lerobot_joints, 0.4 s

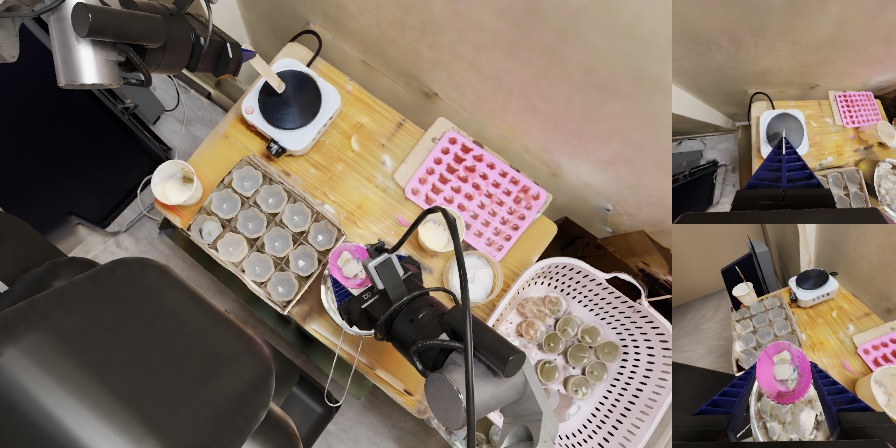R joints -27 -77 35 -133 -95 41 -114, 277 -65 152, 13 79 -60, 95 -28 -16, 74. L joints -35 98 -28 -127 70 46 33, 442 266 222, 64 -22 -73, -8 -97 21, 2. Camera 194 -99 935, 15 12 -98, 61 -79 0
{"right_j1.pos": -27.4, "right_j2.pos": -76.6, "right_j3.pos": 34.7, "right_j4.pos": -133.2, "right_j5.pos": -94.9, "right_j6.pos": 40.6, "right_j7.pos": -114.3, "right_grip.pos": 72, "left_j1.pos": -34.9, "left_j2.pos": 97.9, "left_j3.pos": -28.3, "left_j4.pos": -127.4, "left_j5.pos": 69.7, "left_j6.pos": 46.2, "left_j7.pos": 33.4, "left_grip.pos": 2}

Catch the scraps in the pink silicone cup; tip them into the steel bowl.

{"right_j1.pos": -24.8, "right_j2.pos": -77.1, "right_j3.pos": 32.6, "right_j4.pos": -134.4, "right_j5.pos": -94.4, "right_j6.pos": 40.9, "right_j7.pos": -113.9, "right_grip.pos": 65, "left_j1.pos": -34.9, "left_j2.pos": 97.9, "left_j3.pos": -28.3, "left_j4.pos": -127.4, "left_j5.pos": 69.7, "left_j6.pos": 46.2, "left_j7.pos": 33.4, "left_grip.pos": 0}
